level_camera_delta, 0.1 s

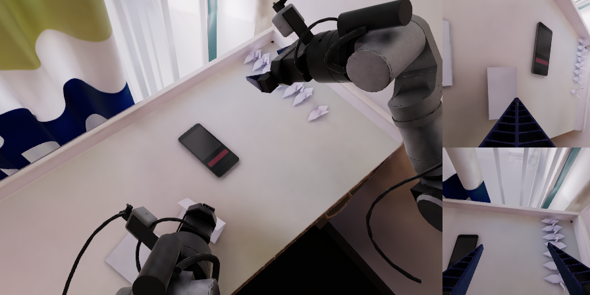R 97 525 510, -57 60 56, 69 -2 72, 103. L -42 631 204, 4 73 68, 44 -62 64, 1. Camera 713, 0 87 50, 100 0 0

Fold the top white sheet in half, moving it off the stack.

L503506499505499496499
